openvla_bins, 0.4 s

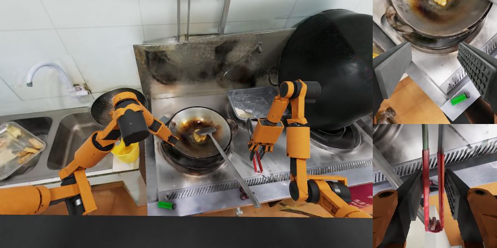R 294 141 754, -3 76 65, 100 7 -3, 24. L -73 57 687, 18 32 93, 83 45 -32, 54. Base. Camera 858, 4 -62 -79

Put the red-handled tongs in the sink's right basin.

47 108 126 141 164 171 0 161 147 119 132 138 136 197 128 128 128
